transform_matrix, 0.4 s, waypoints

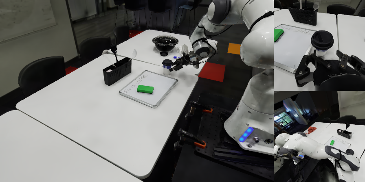R 461 -576 46, 80 13 -59, 16 -99 1, 87. Camera 182 573 663, 36 -73 -59, -90 -44 -1
matrix: 0.578 0.162 0.800 0.461 0.099 -0.987 0.128 -0.576 0.810 0.006 -0.586 0.046; gripper: 0.087

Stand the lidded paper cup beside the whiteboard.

matrix: 0.565 0.178 0.806 0.410 0.101 -0.984 0.146 -0.575 0.819 -0.001 -0.574 0.086
